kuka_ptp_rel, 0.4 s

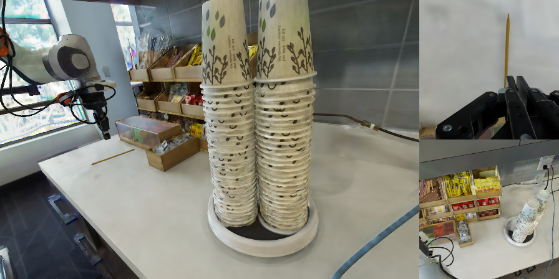R joints 12 8 21 -123 -6 131 47, 472 302 95, 2 -1 -100, 17 99 0, 8. Camera 201 -502 341, 67 64 -38, 65 -75 -11

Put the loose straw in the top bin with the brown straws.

PTP_REL {A1 0.05, A2 -0.28, A3 -0.08, A4 -0.34, A5 0.36, A6 0.40, A7 -0.30}
GRIP(5.3)
